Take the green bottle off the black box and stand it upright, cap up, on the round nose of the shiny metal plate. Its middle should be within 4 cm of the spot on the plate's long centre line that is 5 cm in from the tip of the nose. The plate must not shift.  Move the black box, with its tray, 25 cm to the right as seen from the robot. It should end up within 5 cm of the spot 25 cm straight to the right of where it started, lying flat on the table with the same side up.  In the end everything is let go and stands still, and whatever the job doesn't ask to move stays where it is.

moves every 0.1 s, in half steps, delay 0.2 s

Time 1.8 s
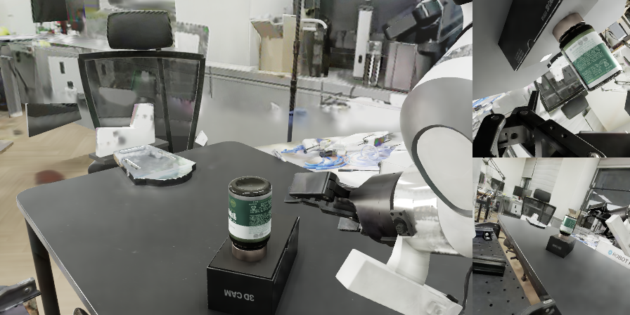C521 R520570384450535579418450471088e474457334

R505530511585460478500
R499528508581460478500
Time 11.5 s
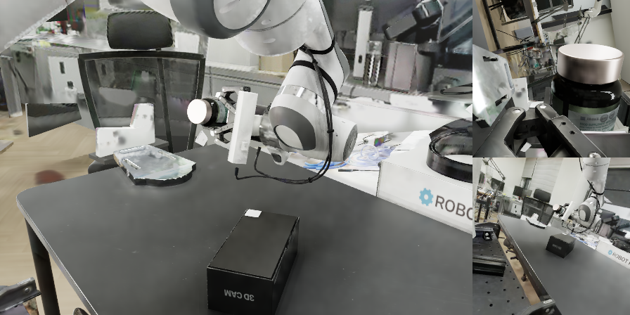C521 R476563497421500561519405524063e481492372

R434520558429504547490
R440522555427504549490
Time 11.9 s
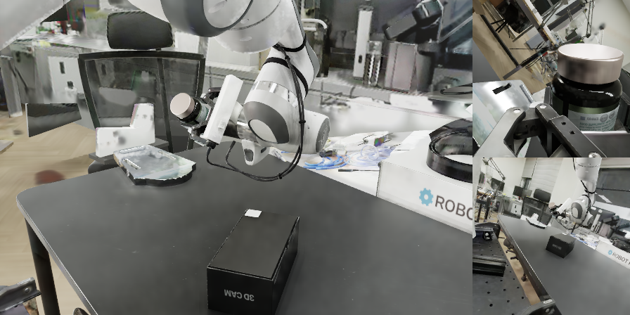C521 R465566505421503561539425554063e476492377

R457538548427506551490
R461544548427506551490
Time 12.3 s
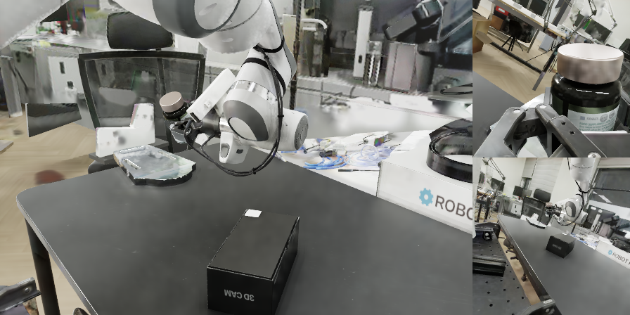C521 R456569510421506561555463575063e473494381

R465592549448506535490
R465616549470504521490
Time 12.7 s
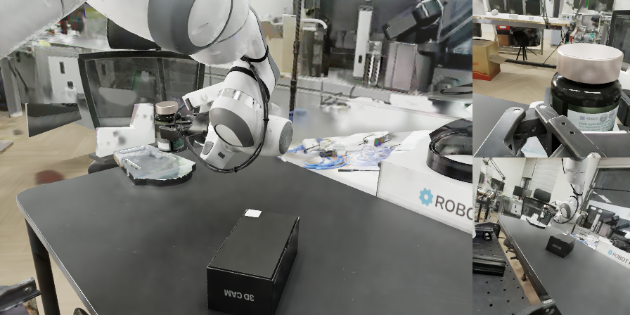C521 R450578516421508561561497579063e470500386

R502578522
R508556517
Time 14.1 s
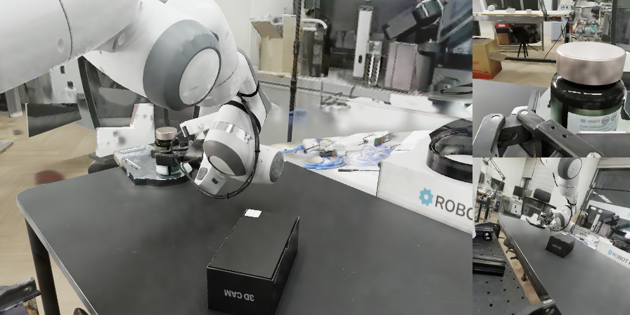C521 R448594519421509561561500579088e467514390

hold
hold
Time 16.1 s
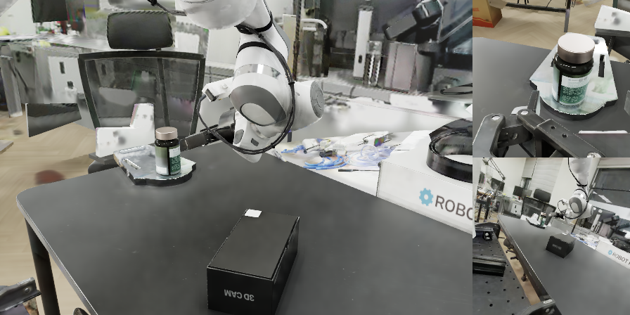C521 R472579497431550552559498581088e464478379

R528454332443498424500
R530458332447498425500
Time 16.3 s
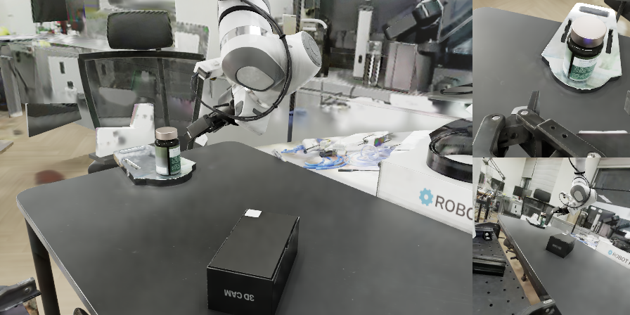C521 R475575487441569542557498582088e456466375

R535466331449498425500
R539472331451498425500
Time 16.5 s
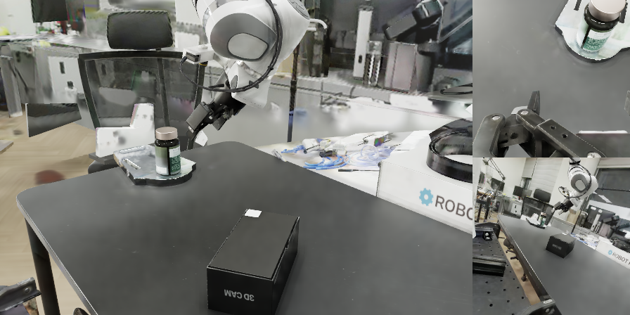C521 R478572476455584531556500583088e449457370

R541482331456498431500
R544490335462496440500
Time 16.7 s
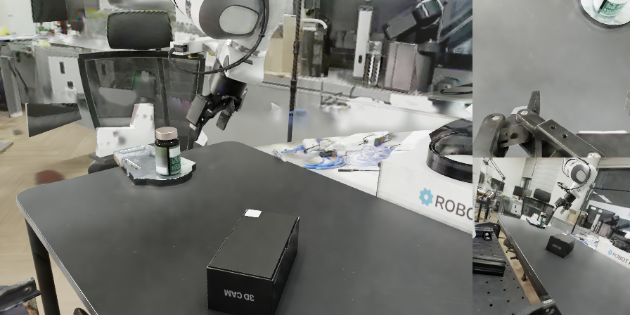C521 R482570464471594518556501583088e442451365

R542498353474496455500
R540504373485496468500
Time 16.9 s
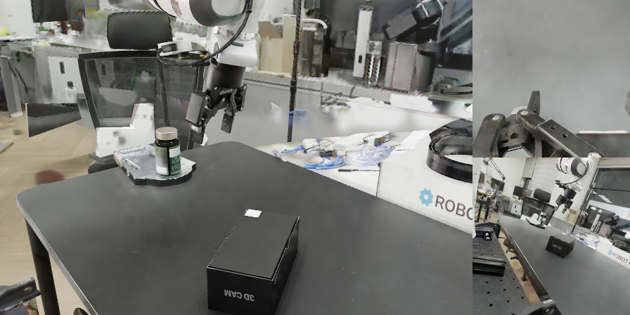C521 R485569452486599507556502583088e438447360

R531504409494496479500
R522502436499496486500
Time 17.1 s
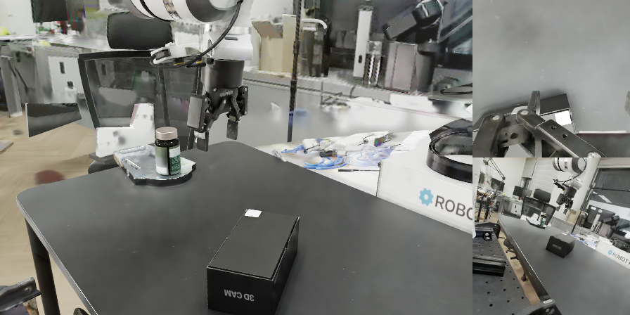C521 R489570442494600500556503583088e436444356

R509498467501496490500
R503494486503494492500
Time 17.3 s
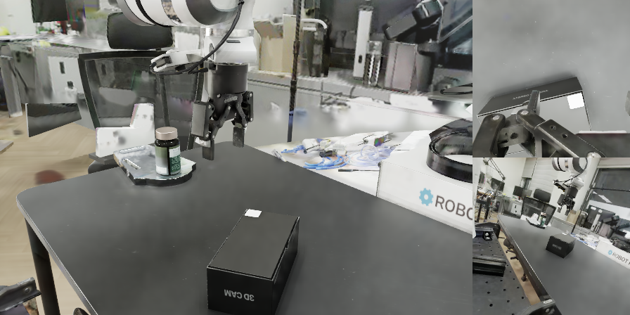C521 R491571435496600499556503583088e436443353

R502490498503494492500
R502490502503494492500
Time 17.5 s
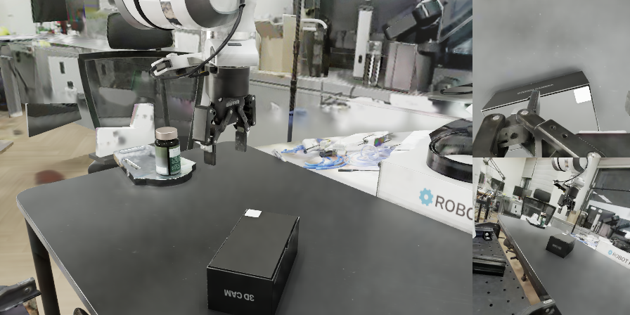C521 R491572434496600499557503582088e436442352

R504490502503494492500
R504490502503494492500
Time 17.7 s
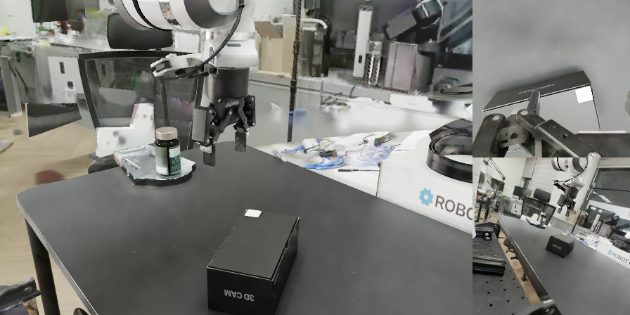C521 R491572433497600499557503582088e435442352

R500490502503494494500
R498492502
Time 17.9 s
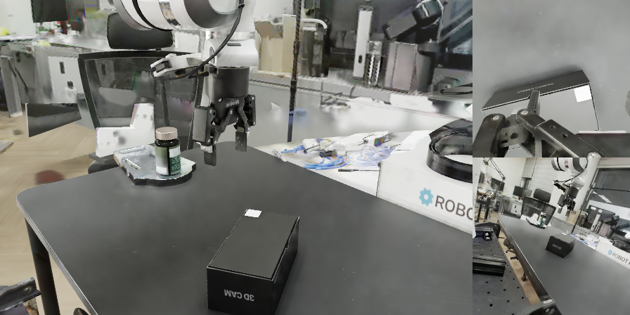C521 R492571434498600499556502583088e435442351

R496496502
R496500502
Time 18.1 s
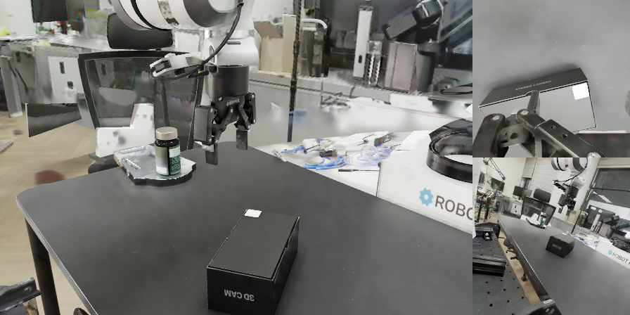C521 R492570434500600500554500584088e435442351

hold
hold
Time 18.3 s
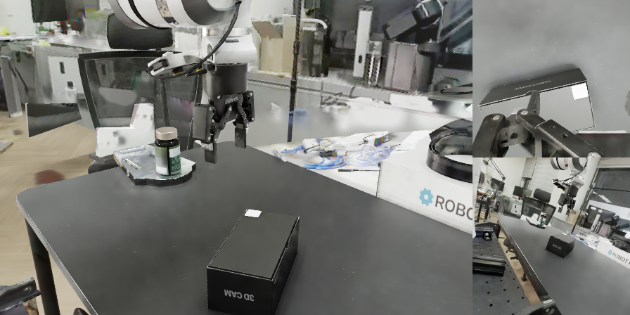C521 R492570434500600500554500584088e435442350

hold
R504502500
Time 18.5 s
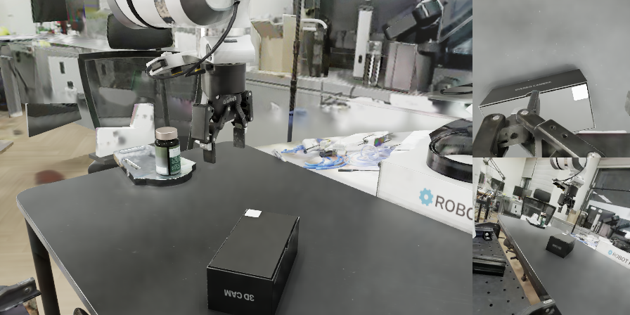C521 R491570434500600500554500584088e435441350

hold
hold
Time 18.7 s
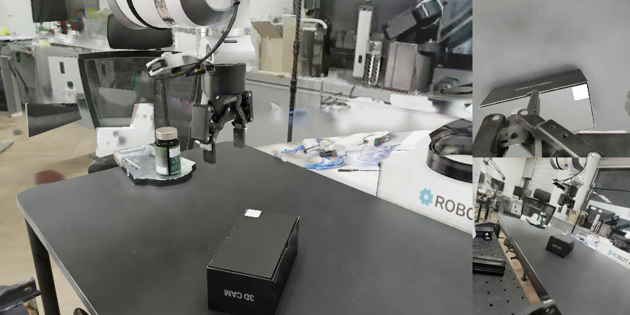C521 R492570434500600500554500584088e435441350

hold
hold
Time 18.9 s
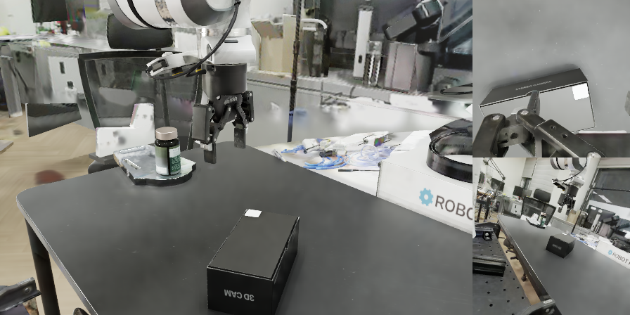C521 R492570434500600500554500584088e435442350

R502526502
R502552502
R500594502
R500628502
R502650502
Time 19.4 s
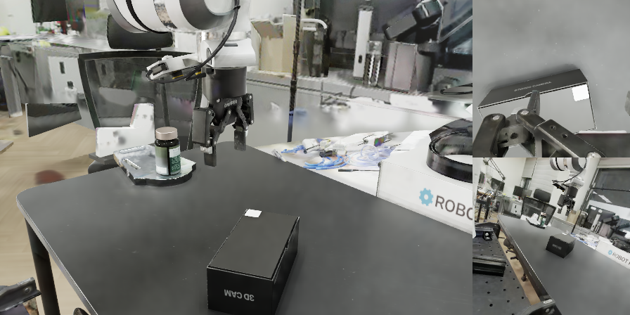C521 R492574433501600500554499584088e436443352

R504658502
R512640497
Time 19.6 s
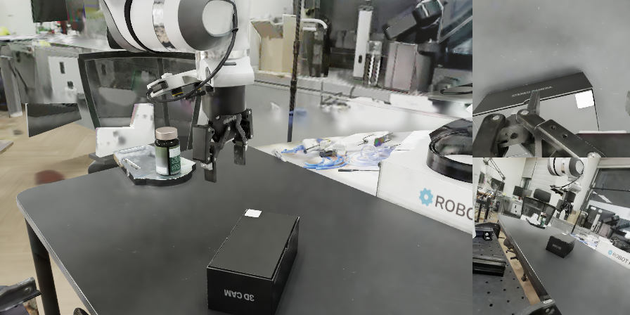C521 R492584433501600500554499584088e438445357

R523620490
R534580481
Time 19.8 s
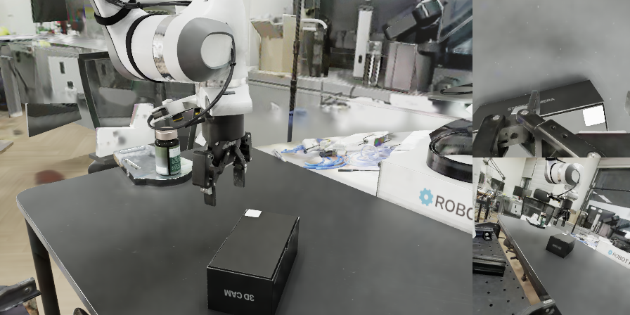C521 R491595432501600499555500584088e441449363

R543546476
R553520469
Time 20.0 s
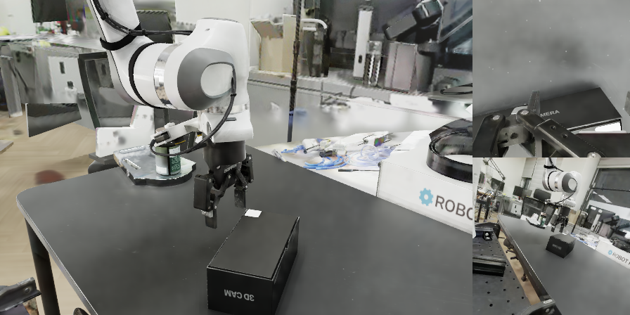C521 R493603430501600499555500584088e443453367

R558506459
R570504440
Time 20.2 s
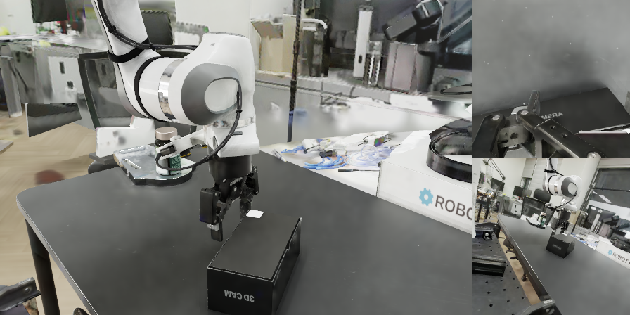C521 R496605428501600499555500584088e445454368

R580504425
R585504414
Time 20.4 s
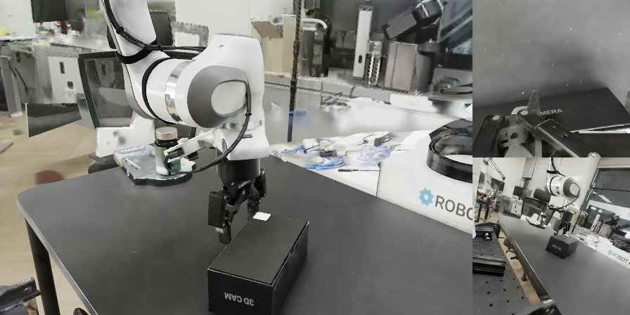C521 R500605425501600500555500584088e447454367

R585504406
R586504404
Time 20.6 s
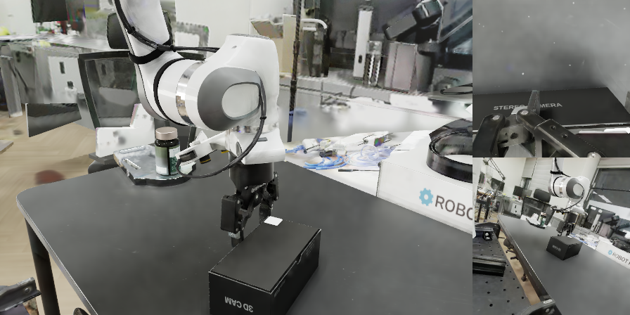C521 R506605420501600500555500584088e450454366

R585502406
R585502408
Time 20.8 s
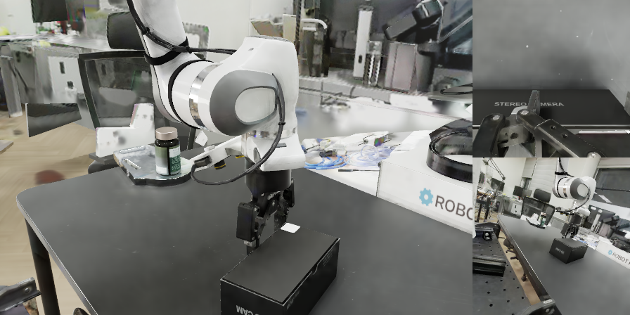C521 R513605413500600500555500583088e452454364

R585502408
R585504410e541508470
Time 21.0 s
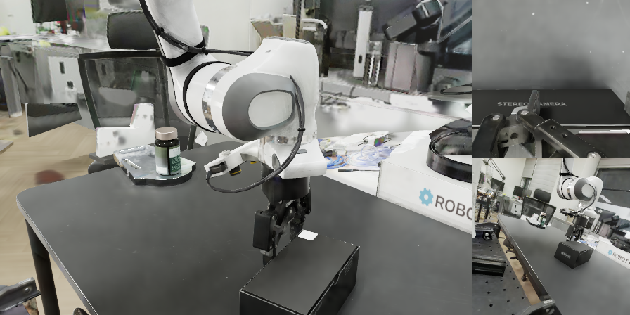C521 R519605406500600500555500583088e455454361

R587504410e545510470
R591504412
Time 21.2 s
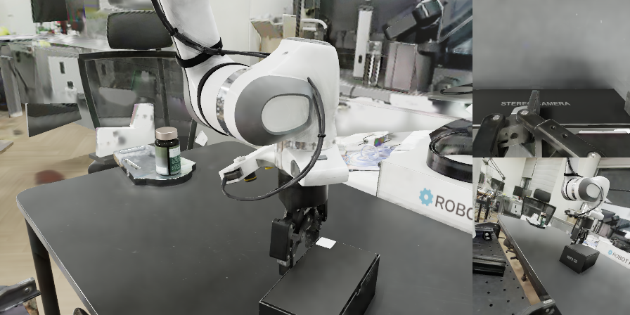C521 R524605399500600500555500583088e457454359

R591506414
R579508431
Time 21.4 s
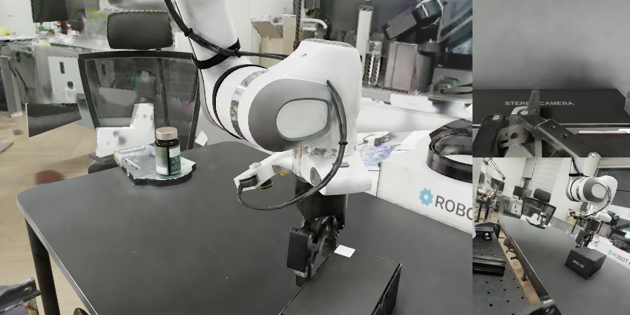C521 R530604392501600500556499583088e460454356

R564508446
R541508470498496504500
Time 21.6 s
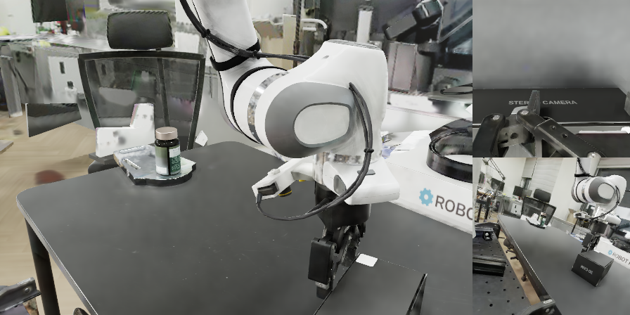C521 R536604386501600501556499583088e462455354

R523508488498496504500
R512508497498494504500
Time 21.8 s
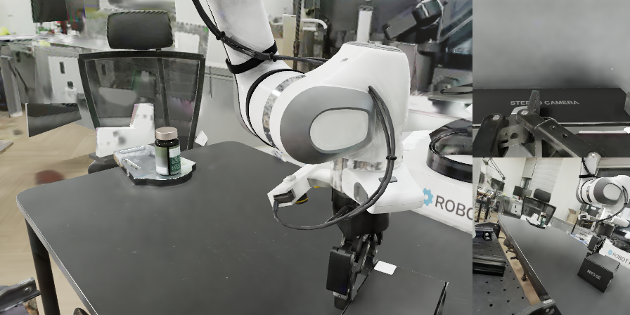C521 R540604382502600500556499583088e464455353

R508506499498494504500
R508506499498494504500
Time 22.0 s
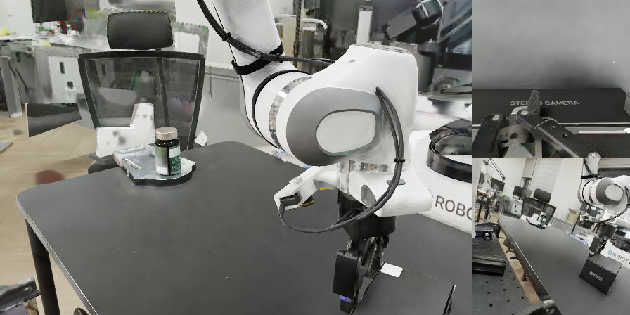C521 R540605382502600500556499583088e464455353

R508504499498494504500
R508504499
